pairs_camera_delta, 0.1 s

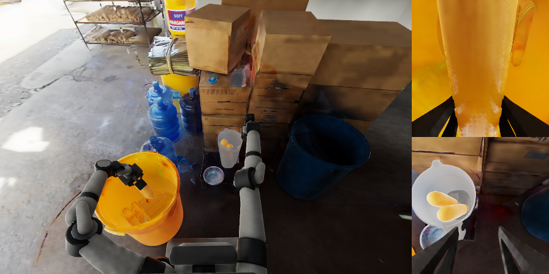R 251 -11 1098, 5 11 99, 100 0 -5, 52. L -367 234 979, 7 59 81, -66 63 -41, 42. Camera 1414, -1 -67 -74

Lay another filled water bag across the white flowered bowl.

R: position x=+24 y=+7 z=-21 rotation rx=-3.0 ry=+2.3 rz=+1.7 grip=-1 | L: position x=+41 y=-48 z=-22 rotation rx=+5.6 ry=+0.5 rz=-4.6 grip=-42
